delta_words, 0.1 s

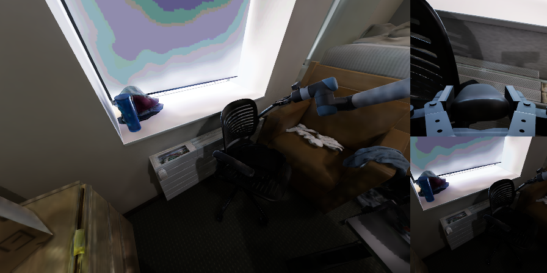R 515 410 843, -55 65 52, 68 -1 73, 49. Camera 488, 1 65 76, 100 -2 0

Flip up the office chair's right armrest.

R left 21 up 20 away 22 tipnear 5 tipright 6 close 18
